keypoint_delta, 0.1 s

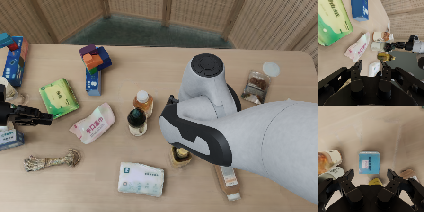R 117 765 281, 0 100 1, 94 0 -33, 85. L -345 759 261, 89 45 2, 45 -89 1, 45. Camera 895, 3 92 38, 100 -3 0

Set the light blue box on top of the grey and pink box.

R493541506495500498503499494 L500500500500500500500500500
